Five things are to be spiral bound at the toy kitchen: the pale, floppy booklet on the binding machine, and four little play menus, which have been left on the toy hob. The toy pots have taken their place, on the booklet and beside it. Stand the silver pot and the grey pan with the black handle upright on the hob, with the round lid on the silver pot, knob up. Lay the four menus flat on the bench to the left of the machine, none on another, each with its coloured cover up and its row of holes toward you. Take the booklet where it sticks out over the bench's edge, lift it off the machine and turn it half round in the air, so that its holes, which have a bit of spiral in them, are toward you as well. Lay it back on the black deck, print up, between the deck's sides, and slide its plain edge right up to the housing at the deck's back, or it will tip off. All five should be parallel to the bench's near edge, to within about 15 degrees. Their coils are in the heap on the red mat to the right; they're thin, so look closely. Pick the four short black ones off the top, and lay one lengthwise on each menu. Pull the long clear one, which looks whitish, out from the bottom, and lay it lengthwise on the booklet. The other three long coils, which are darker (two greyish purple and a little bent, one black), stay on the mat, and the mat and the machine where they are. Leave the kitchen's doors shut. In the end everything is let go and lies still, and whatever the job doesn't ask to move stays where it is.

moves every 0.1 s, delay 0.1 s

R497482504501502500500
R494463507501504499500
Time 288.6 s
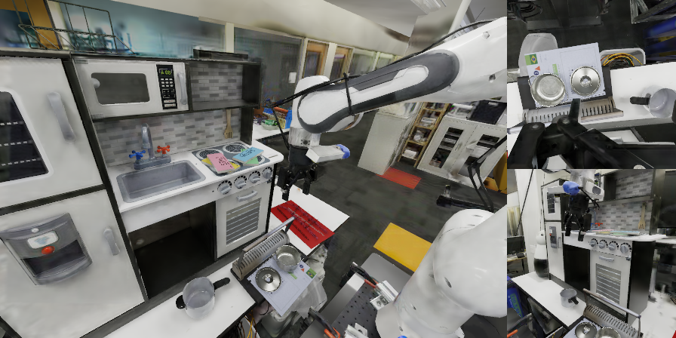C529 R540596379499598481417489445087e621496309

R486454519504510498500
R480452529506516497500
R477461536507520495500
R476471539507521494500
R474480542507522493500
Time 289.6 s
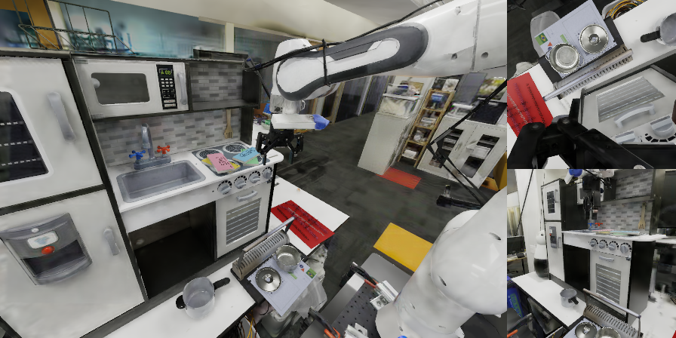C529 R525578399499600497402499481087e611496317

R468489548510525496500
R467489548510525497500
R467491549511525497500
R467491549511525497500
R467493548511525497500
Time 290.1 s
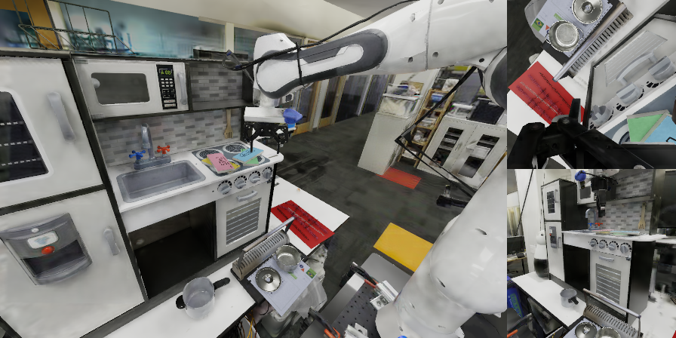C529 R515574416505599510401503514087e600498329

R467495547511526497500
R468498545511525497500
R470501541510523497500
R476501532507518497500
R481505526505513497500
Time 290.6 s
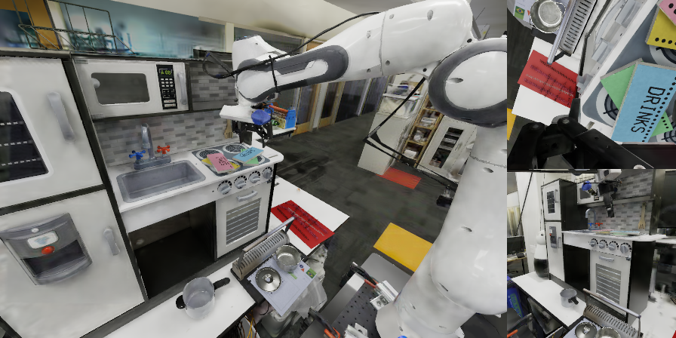C529 R504575431511597521409501542087e590503341

R486506522504510498500
R489507519503508498500
R492507516503507498500
R493505514503506498500
R494503512503505498500
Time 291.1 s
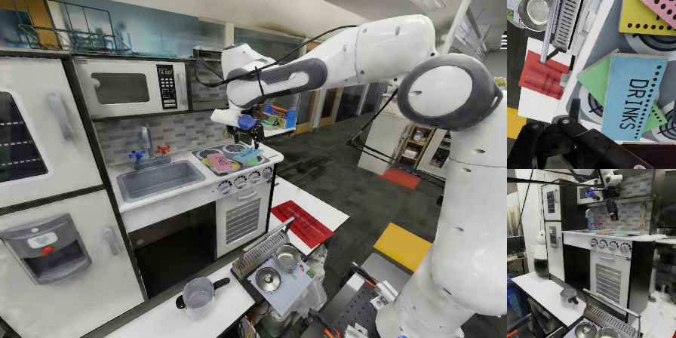C529 R500579437514596523414500551087e584508347

R495502511503504498500
R495502510502504498500
R496502510502504498500
R496502509502504498500
R498500507502503498500
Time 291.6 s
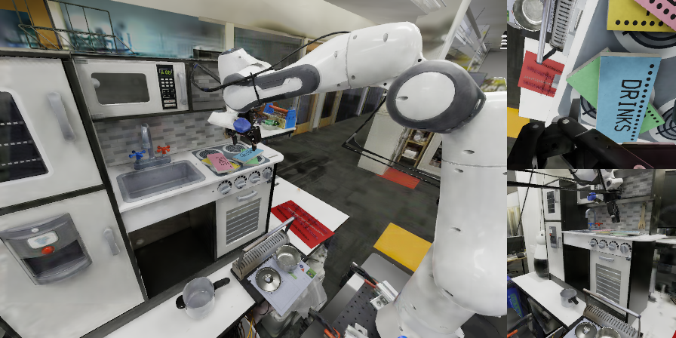C529 R498581440515596524416500554087e581510349

R499498505502503498500
R500496504502502498500
R500495504502502498500
R501495504502502498500
R501496503501502498500
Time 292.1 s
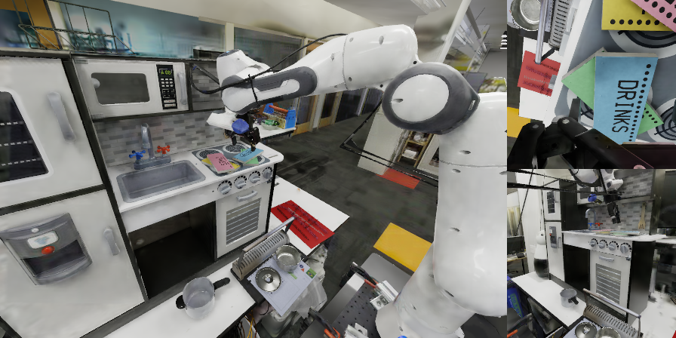C529 R497582441516596525416499555087e580511350

R501497502
R500498502
hold
hold
hold
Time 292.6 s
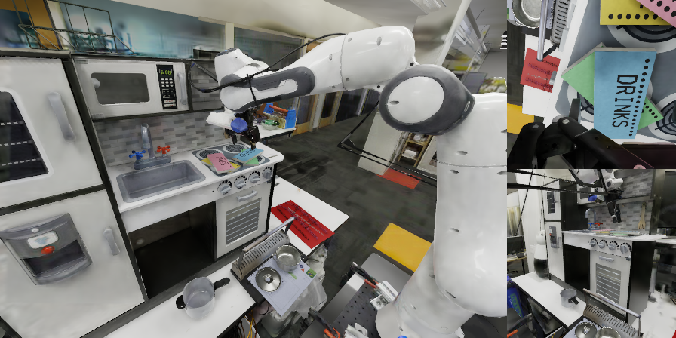C529 R497581442518595525417500556087e579512350

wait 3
R500510501
R500517502
R500523503
R500519503
R500518503
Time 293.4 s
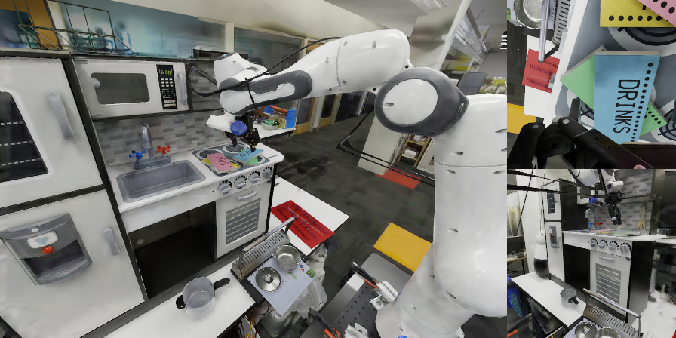C529 R497584443519595524418502557087e578513351

R500515503
R501514502
R501513502
R501513501
R501513501
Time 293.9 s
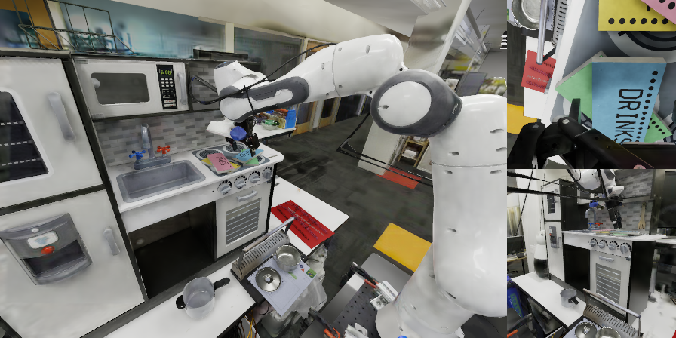C529 R498589444519595524418503557087e577514352

R501513501
R501511501
R501508501
R500505501
R500504501
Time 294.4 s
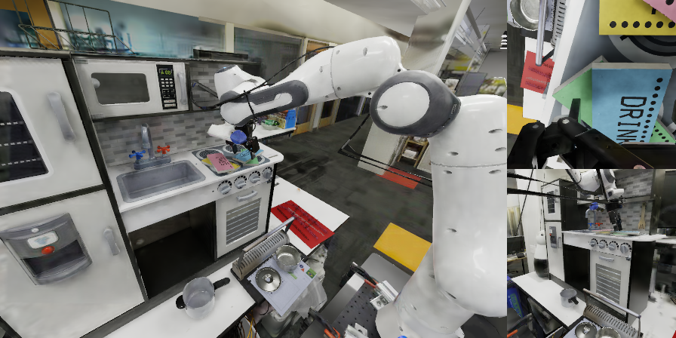C529 R498592444519595524418503557087e577514353

R500504501
R501503500
R502501499
R503499499
R503497498
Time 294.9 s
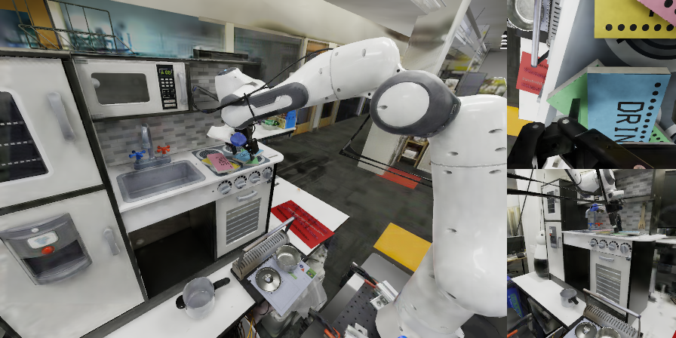C529 R497594444518595525417501556087e577514353

R503497499
R502498499
hold
hold
hold
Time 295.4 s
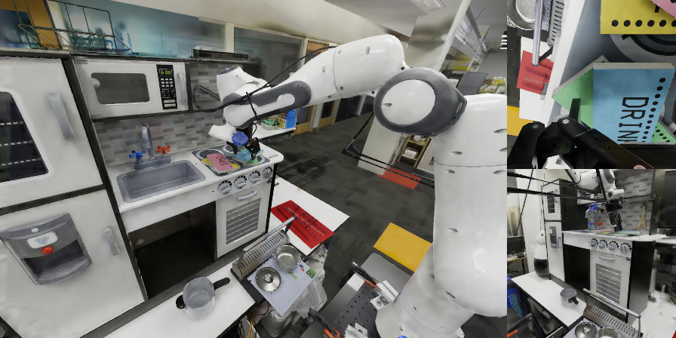C529 R498593444518595525417500556087e578513352

hold
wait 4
R499500500500500500460
R499500500500500500460
R499500500500500500460
R499500501500500500460
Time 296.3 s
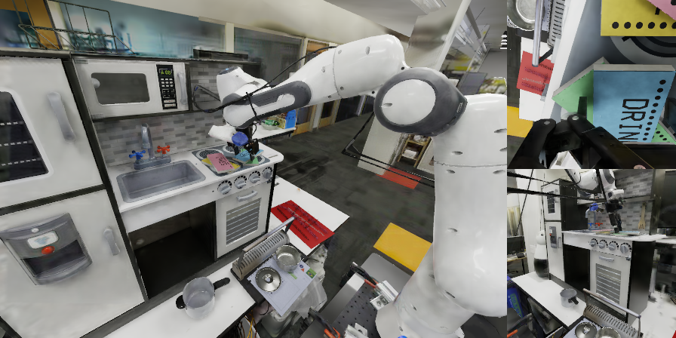C529 R498593444518595525417500556075e579513352

R499500501500500500460
R499500501500500500460
R499500501500500500460
R499500501500500500460
hold
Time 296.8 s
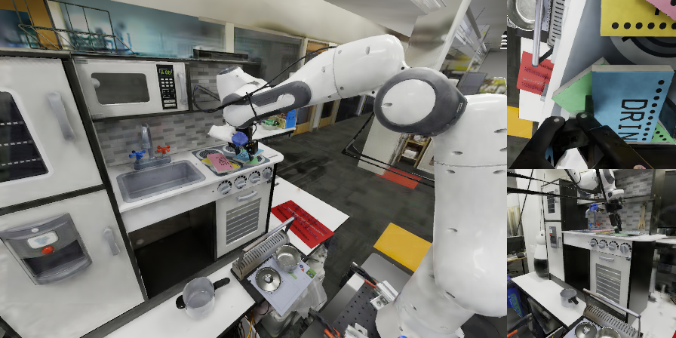C529 R498593444518595525417500556064e579513352

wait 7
R499482497500498500490
R499465492500497500490
R498461478500491500490
R500462463500486499490
R503468452499483498490
R507479444499481498490
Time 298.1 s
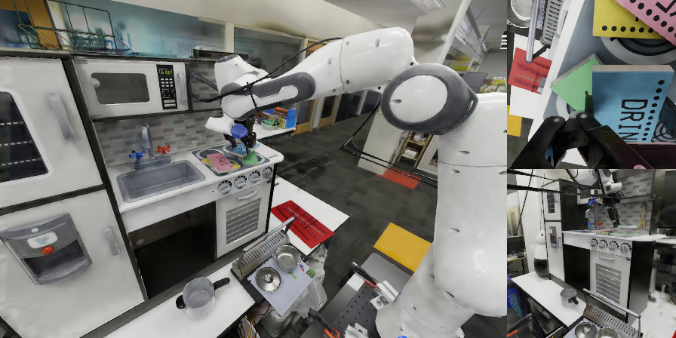C529 R494585442514595528414497552064e580511350

R509487441499480497490
R510493442499480498490
R509497442499479499490
R509500443499479500490
R509501444499479500490
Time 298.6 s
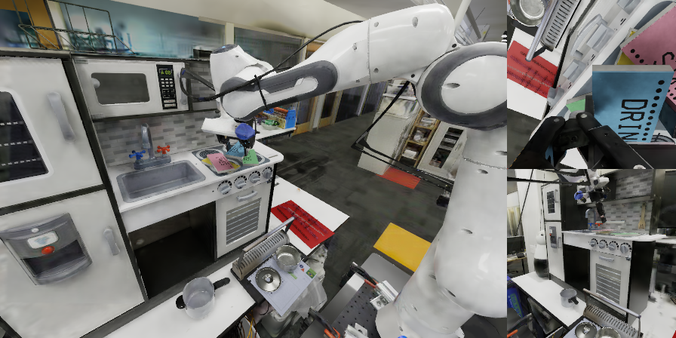C529 R491579423509595531404499528064e587504339

R509502443499479500490
R508502443498479501490
R508502444498480501490
R509503444498479501490
R508504444498479501490
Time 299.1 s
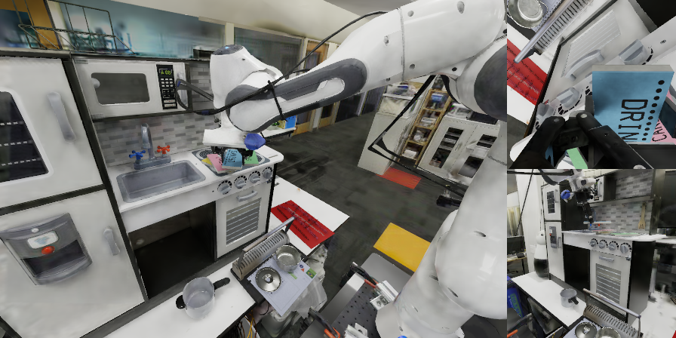C529 R489580404501595532400500504064e594500329

R508505447498480501490
R508506447498479501490
R507508447498479501490
R507508451498480501490
R506511452498479501490
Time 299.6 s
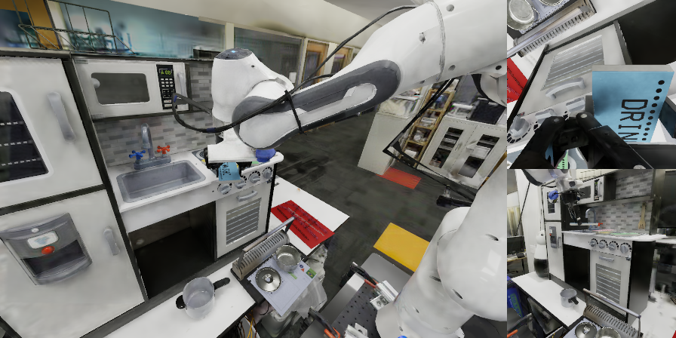C529 R486582388494595531402499481064e599497322

R504513452498478501490
R504513456498480501490
R502517457497480501490
R499520459497479501490
R499519464497481501490
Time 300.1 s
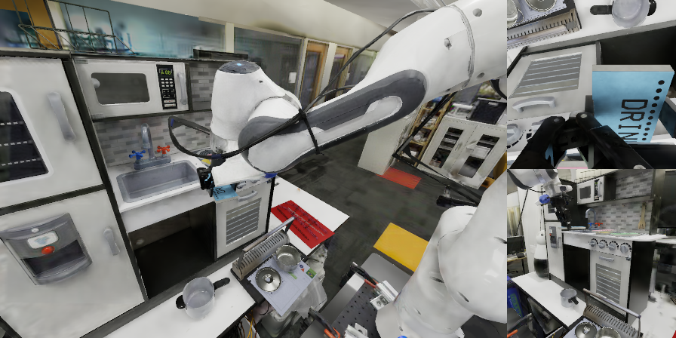C529 R483588370486595526411499455064e602497318

R496523467497480501490
R492527469496480500490
R490527472496481500490
R485531474496481500490
R482534475496480500490
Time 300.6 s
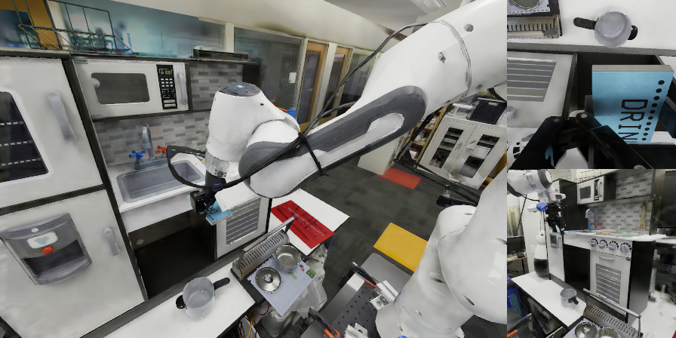C529 R478597359480596520424498435064e600497318

R481534477496480500490
R480536477496480500490
R478536478496480500490
R477536478496481500490
R474536479496481500490
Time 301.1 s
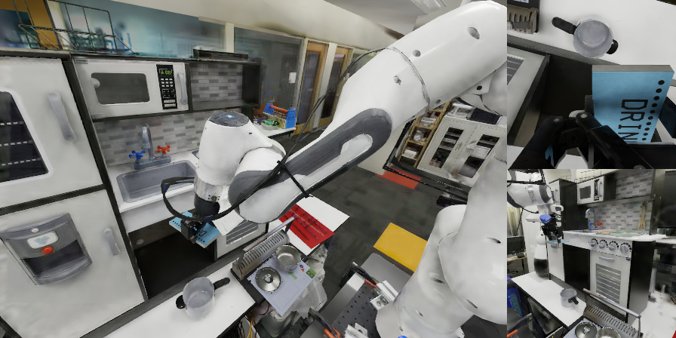C529 R472609352477596513440497420064e593499323

R472536479496481501490
R471536480496481501490
R471536480497481501490
R471537480497481501490
R471537481498482501490
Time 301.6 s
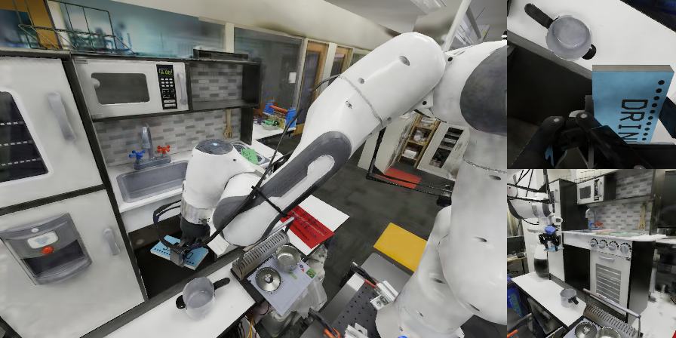C529 R462625344475597504463494407064e579505330

R471537481499482501490
R470537482500482501490
R470538483500481501490
R470538483500481501490
R470539484501482501490
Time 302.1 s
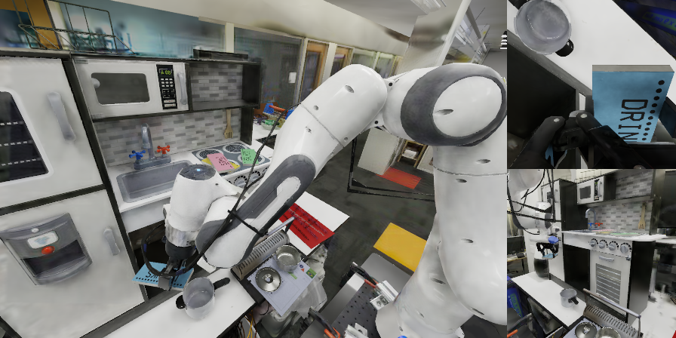C529 R453639337475597496483491402064e567514336

R470539484501482502490
R470539483501482502490
R470540483501482502490
R471539483502483502490
R470540483502483502490
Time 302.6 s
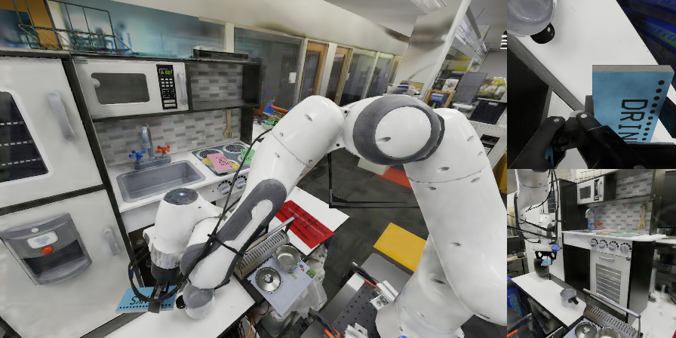C529 R445652331476597491502491400064e557525340

R471540482502483503490
R471540483502482503490
R471541483502482503490
R471541483502483503490
R471542482503483503490
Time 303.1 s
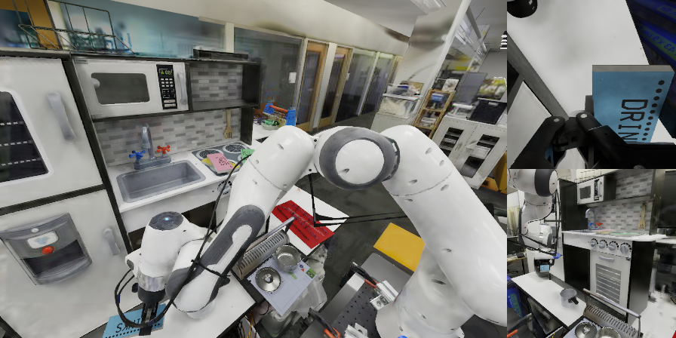C529 R435668324476596486524492403064e546541341

R476534485503486502490
R476534485503486502490
R476535486503485502490
R476539485503484502490
R480534487502486501490
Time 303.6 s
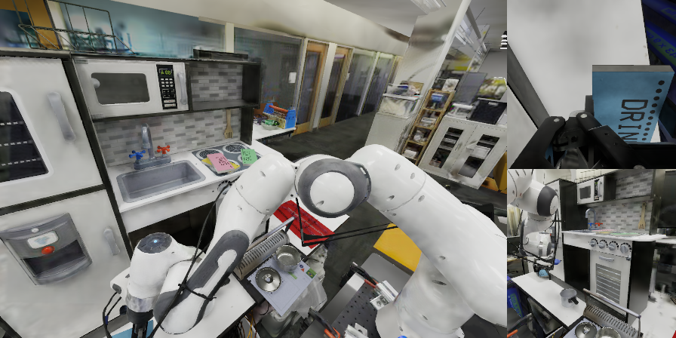C529 R428682318475596484539494408064e540556340

R481537487502486501490
R481539486503485502490
R481542485503484502490
R483536486503487502490
R487538487503488502490
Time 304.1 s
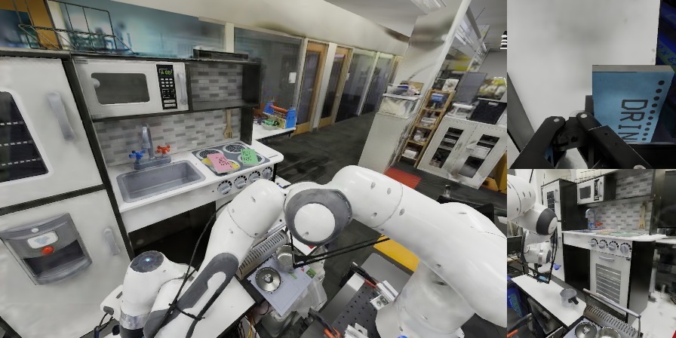C529 R422695313476595481553496415064e536572338

R490541488503488502490
R492545488503488501490
R494538490502490501490
R499536492502492501490
R503532495502494501490
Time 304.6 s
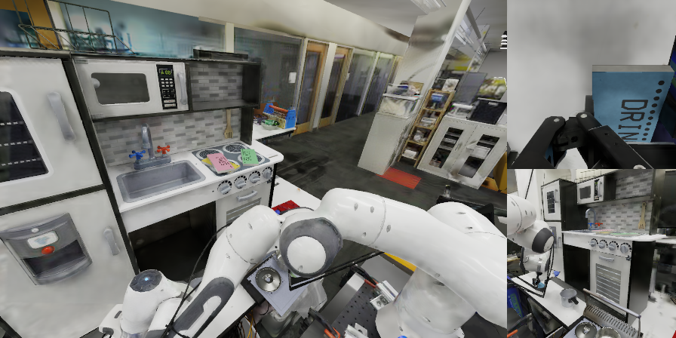C529 R421710310477595479561498421064e536588334

R506528496502495501490
R506523496502496501490
R504518495502496502490
R502514494502496502490
R501511494502496502490e500507487
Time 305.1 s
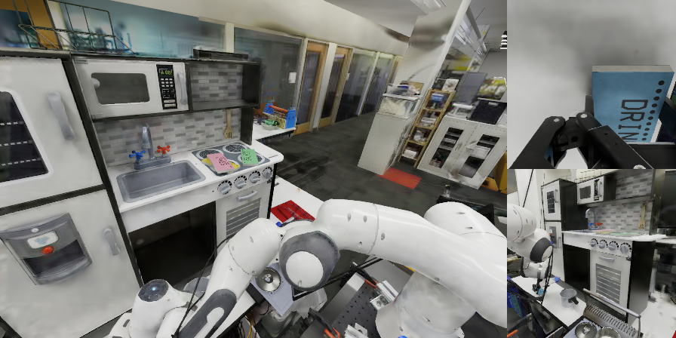C529 R424721310478595479563497422064e537597332

R499507494502496502490e499504487
R499506494502497502490
R499505494502497502490
R500506495502497502490
R500508496502497502490
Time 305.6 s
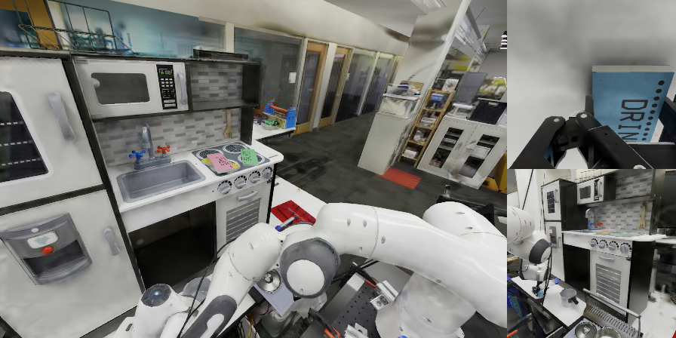C529 R426724310478595479563498423064e537599331

R500506496501497502490
R498503496501497502490
R497501495501498502490
R497500495
R498500495
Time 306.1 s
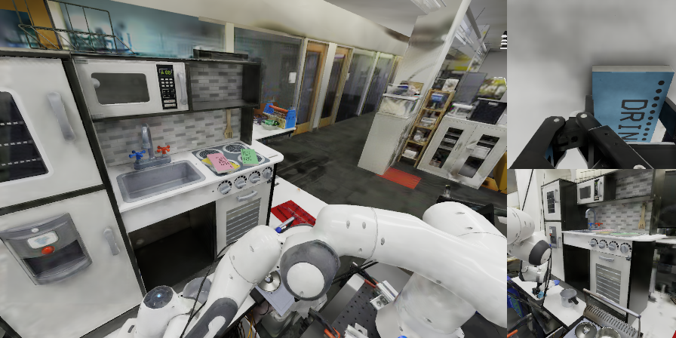C529 R426726310478595479564498423064e537600330

R498500495
R498499496
R499499497
hold
hold
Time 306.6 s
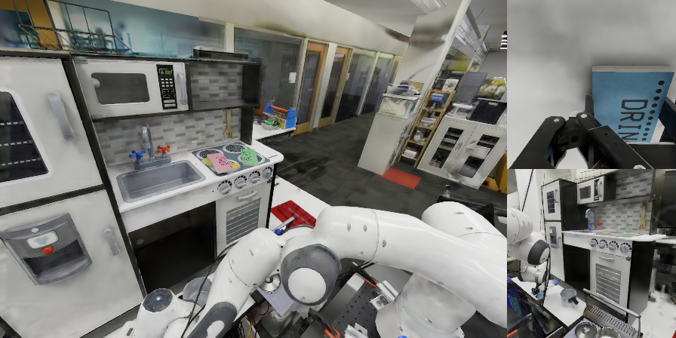C529 R426726308477595480565500424064e537600329

R500499502
hold
hold
hold
hold
R501499500500500499523
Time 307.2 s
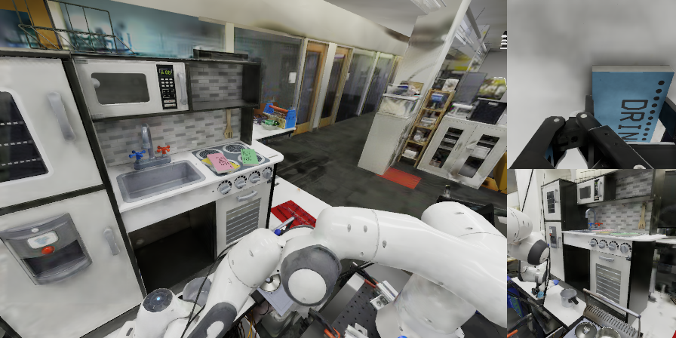C529 R426726309476595480565500424064e537600329

R501499500500500499523
R502479500500500499523
R502460501500500499518
R510440509499505497509
R519428517499509495500
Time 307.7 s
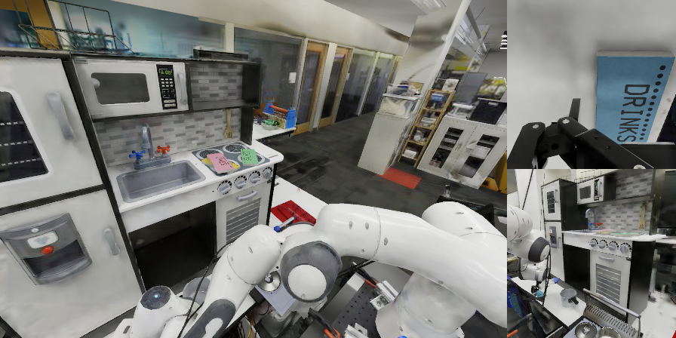C529 R423721309475595480565501424087e536595330

R532425528499515493500
R543426535500519491500
R543449527500515492500
R548452528500516492500
R550451528500518492500
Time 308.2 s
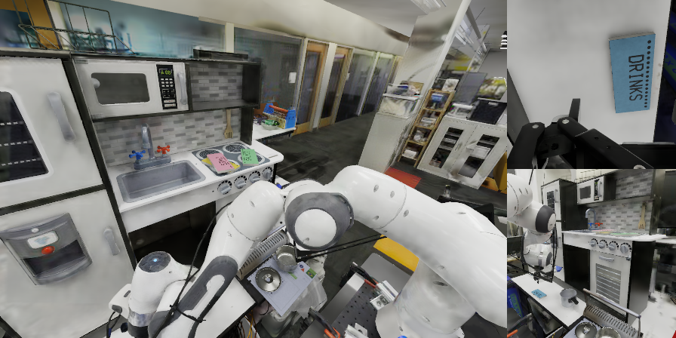C529 R426696319476596483552498415087e537567337

R551444533500522493500
R552436536500524493500
R555433537500524493500
R546451524500518494500
R548452523500518494500e533440493
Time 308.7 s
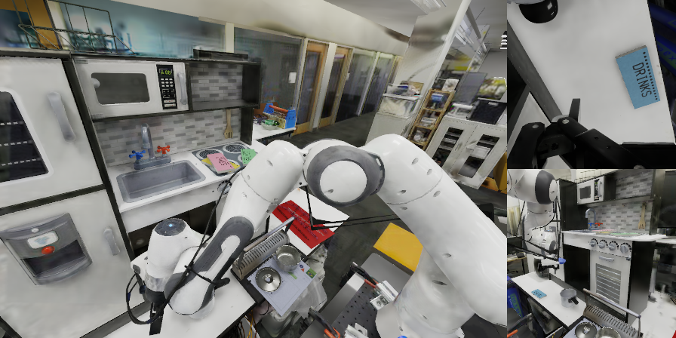C529 R437676332478597488528495404087e544544340

R550452524500520494500
R552446529501522493500
R554439533501524493500
R556436534501525493500
R556436536501525494500
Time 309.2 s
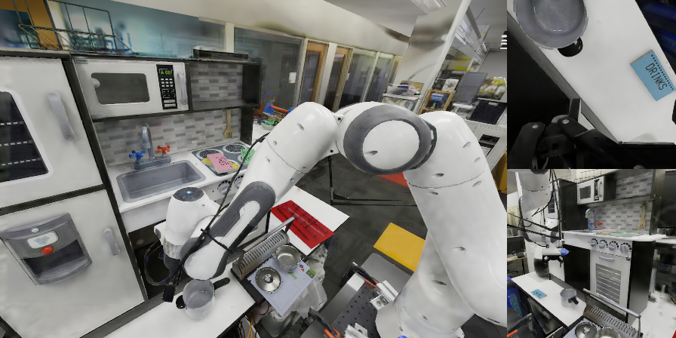C529 R449657345479598494503494400087e556525338

R556438537501525494500
R554441538500525494500
R551443539499525494500
R549445541499526494500
R546446542499526495500
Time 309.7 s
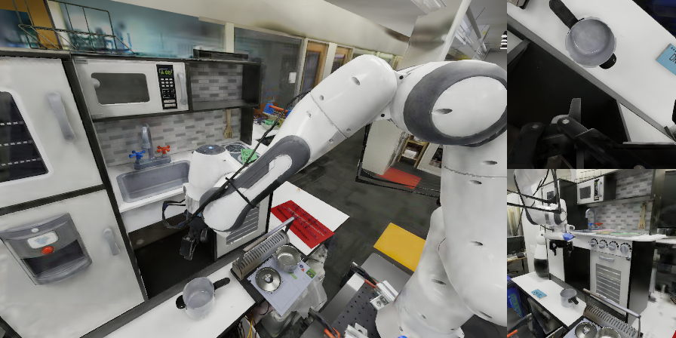C529 R464633363483599500472495404087e573510334

R545447542499526495500
R544448542499525495500
R543449542499525495500
R541450543499526496500
R538450545499526496500
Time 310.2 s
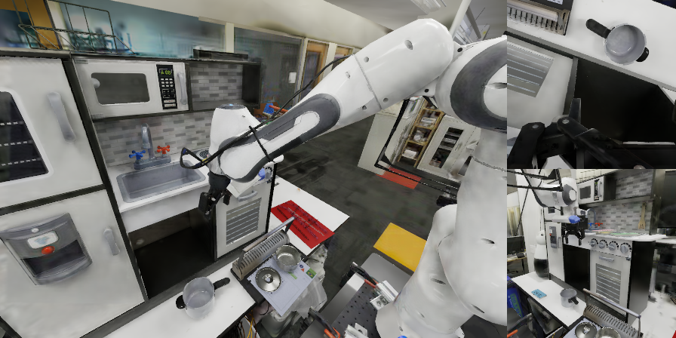C529 R479612382487599504444496418087e587502331

R536451547499526496500
R532455550499525496500
R528459552499524496500
R522467548500521496500
R518474544500519496500
